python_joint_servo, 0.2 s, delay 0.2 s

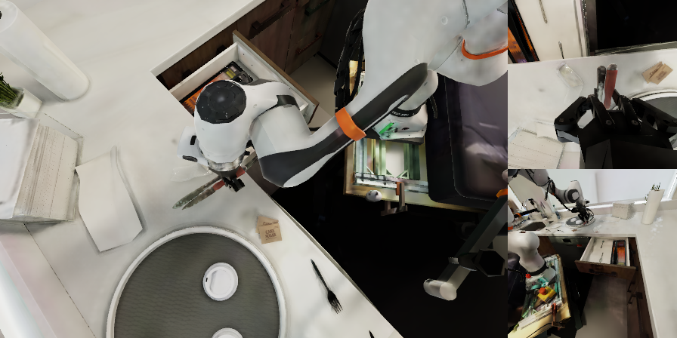R joints 66 16 -32 -115 10 135 -16, 508 362 102, 9 6 -99, -70 71 -2, 39. Camera 405 522 737, 4 -29 -96, -99 -15 0
arm.servo_j([1.155, 0.281, -0.560, -2.006, 0.182, 2.362, -0.283])
arm.gripper.move(0.039)

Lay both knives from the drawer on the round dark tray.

arm.servo_j([1.128, 0.452, -0.500, -1.751, 0.271, 2.270, -0.243])
arm.gripper.move(0.000)
